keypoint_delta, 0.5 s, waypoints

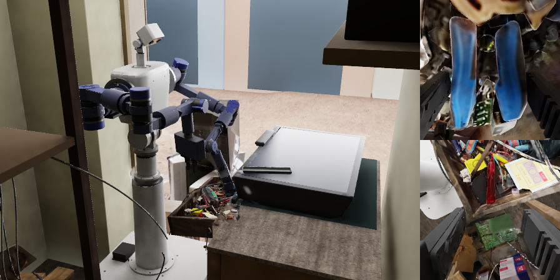R -76 707 1585, 7 100 6, 67 0 -75, 38. L 110 956 1869, 33 92 20, -16 -15 98, 50. Camera 813, 0 34 94, 100 0 0

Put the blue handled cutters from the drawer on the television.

R500500500503500497497500503 L500477499503503482497497520
